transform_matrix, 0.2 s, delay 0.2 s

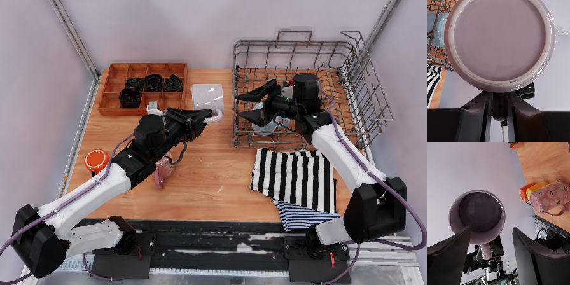R 348 -61 287, 49 81 -32, -33 -16 -93, 52. L 298 41 311, 82 -55 -14, 18 3 98, 16. Camera -166 -1 948, 50 3 -86, 2 -100 -2
right matrix: 0.805 -0.333 0.491 0.348 -0.562 -0.163 0.811 -0.061 -0.190 -0.929 -0.318 0.287; gripper: 0.052
left matrix: 0.535 0.183 0.825 0.298 0.835 0.032 -0.549 0.041 -0.127 0.983 -0.136 0.311; gripper: 0.016

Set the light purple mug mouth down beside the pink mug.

right matrix: 0.825 -0.137 0.548 0.317 -0.555 -0.372 0.744 -0.091 0.102 -0.918 -0.383 0.270; gripper: 0.086
left matrix: 0.530 0.210 0.822 0.287 0.844 -0.221 -0.488 0.042 0.080 0.952 -0.294 0.275; gripper: 0.000
